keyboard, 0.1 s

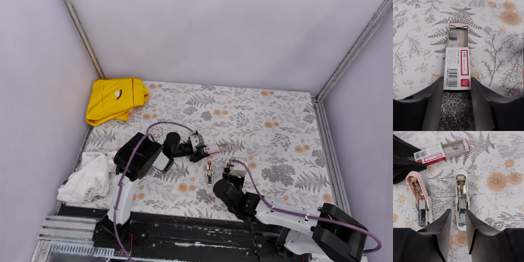R 145 902 338, 3 45 89, 100 6 -6, 22. L 60 970 481, 94 22 26, 26 1 -97, 37. Camera 987, 1 86 52, 100 -2 0

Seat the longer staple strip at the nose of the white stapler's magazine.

R> a2 f1 w3 k2 q1 L> x2
